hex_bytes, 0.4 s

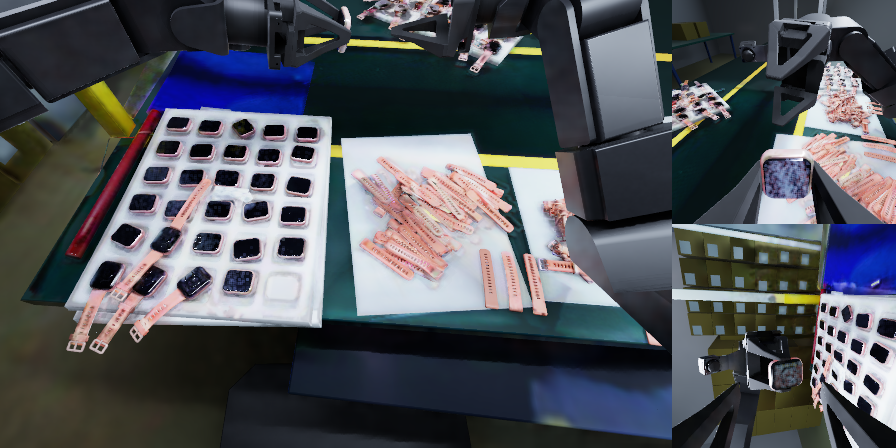R 81 184 428, -97 18 18, 19 98 5, 62. L 3 201 407, 96 19 18, 18 3 -98, 35. Base. Camera 464, 0 86 51, 100 0 0

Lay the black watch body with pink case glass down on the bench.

7EE79A85B9127C586C5ED8C87A482582A92F7DFC05800800800
